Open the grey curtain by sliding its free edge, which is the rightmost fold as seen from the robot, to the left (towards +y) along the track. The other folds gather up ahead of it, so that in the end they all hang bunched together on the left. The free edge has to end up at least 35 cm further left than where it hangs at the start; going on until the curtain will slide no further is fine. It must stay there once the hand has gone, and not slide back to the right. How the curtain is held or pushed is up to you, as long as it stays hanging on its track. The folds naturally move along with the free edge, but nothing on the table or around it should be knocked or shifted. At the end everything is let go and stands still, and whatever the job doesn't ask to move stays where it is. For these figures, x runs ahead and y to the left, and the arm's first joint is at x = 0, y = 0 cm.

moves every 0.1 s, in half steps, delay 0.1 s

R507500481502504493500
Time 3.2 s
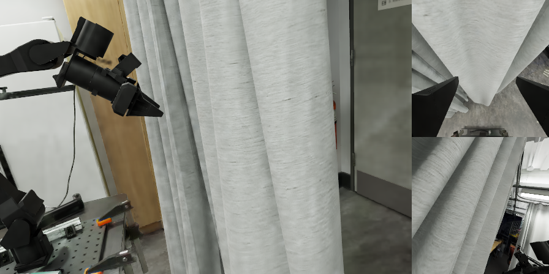C518 R471535407575563520524502403085

R512498463505508485500
R527498428507514472500
R539494408508518461500
R554496394506518458500
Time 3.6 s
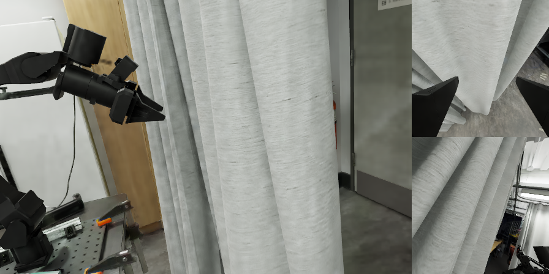C518 R475535397584552515517503401085

R562494395504516456500
R573494401503512460500
R582496409501508465500
R594498425501504470500
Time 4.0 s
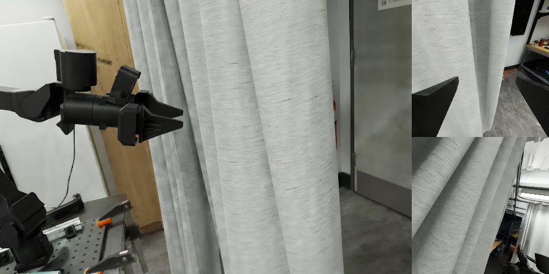C518 R489535376596525507507502400085

R603496436500500473500
R612496460500496482500
R616496478499492487500
R608498501499492493500
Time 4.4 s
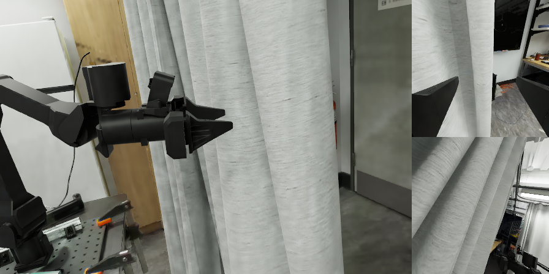C518 R510535365599510507507501400085

R598498512500490497500
R576498513500492500500
R558498508
R534500505
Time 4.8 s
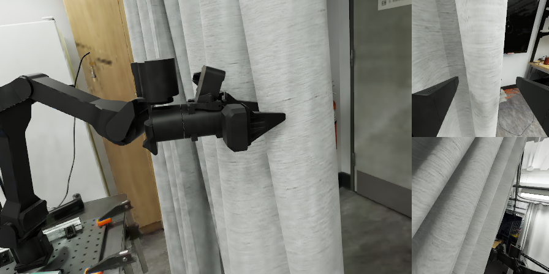C518 R528536366599509513513501401085

R518498505
R507498502
hold
hold
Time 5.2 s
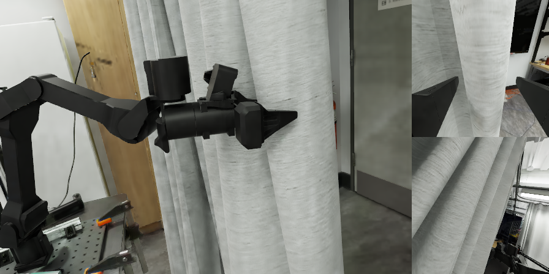C518 R531536367599509513513501401085

hold
R501498502500498500460
R503498500500498500460
R503500500500500500460
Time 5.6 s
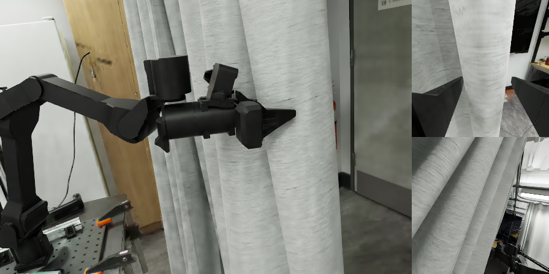C518 R532536367599509514514501401060

R501500502500500500460
R502502499500500500473
R501498502500498500488
R502502496500502500494
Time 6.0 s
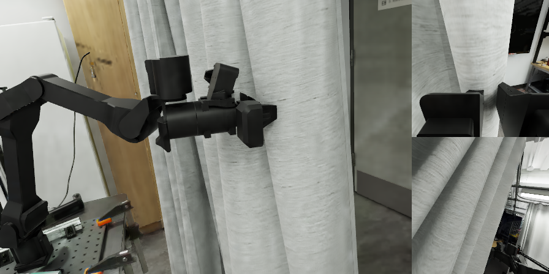C518 R532536368599509515515501401006

R503500500500500500495
R498500513502498499495
R491502524500496500495
R481502548500492500495
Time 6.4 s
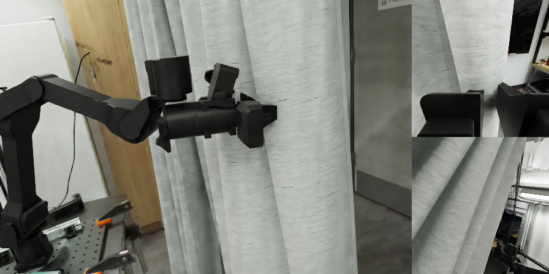C518 R532536368599508514514501401006

R474500571500490500495
R466500594500486500495
R459500605500484500495
R458502609500482500495
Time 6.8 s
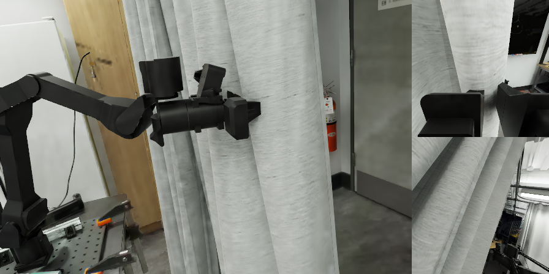C518 R526536382597508521521501402006

R456502611500482500495
R456500611500482500495
R456500611500484500495
R456502611500484500495
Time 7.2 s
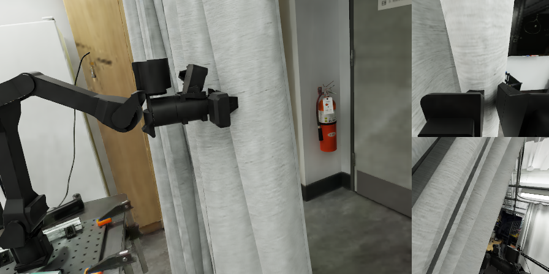C518 R516536407594508533533500406006

R456500611500482500495
R455498612500482500495
R455500612500482500495
R455502609500484500495
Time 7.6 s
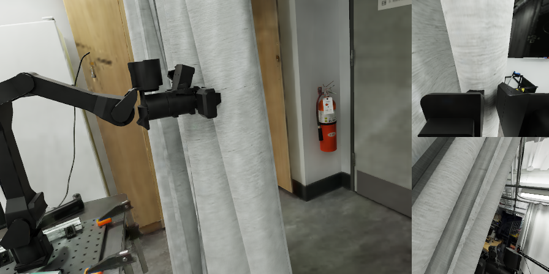C518 R508535429590508544544500410006

R456500611500482500495
R455500612500482500495
R456500611500482500495
R456500608500484500495
